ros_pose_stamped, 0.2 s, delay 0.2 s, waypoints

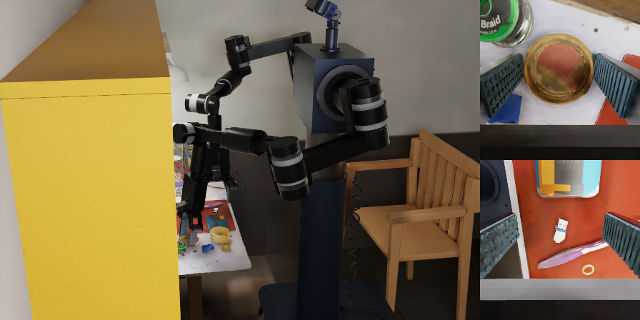R 368 -41 48, 0 0 -100, 100 5 0, 76. L 474 159 14, 17 7 -98, 34 -94 -1, 65. Camera 479 1775 866, -10 -93 -34, -99 11 0
right_pose: {position: {x: 0.3680, y: -0.0407, z: 0.0479}, orientation: {x: -0.690, y: -0.724, z: 0.002, w: 0.001}}
right_gripper: {position: 0.0765}
left_pose: {position: {x: 0.4735, y: 0.1591, z: 0.0143}, orientation: {x: -0.981, y: -0.172, z: -0.088, w: 0.019}}
left_gripper: {position: 0.0652}

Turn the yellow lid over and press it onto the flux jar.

right_pose: {position: {x: 0.3681, y: -0.0412, z: 0.0475}, orientation: {x: -0.692, y: -0.722, z: 0.004, w: -0.001}}
right_gripper: {position: 0.0787}
left_pose: {position: {x: 0.4735, y: 0.1591, z: 0.0403}, orientation: {x: -0.981, y: -0.172, z: -0.088, w: 0.020}}
left_gripper: {position: 0.0592}
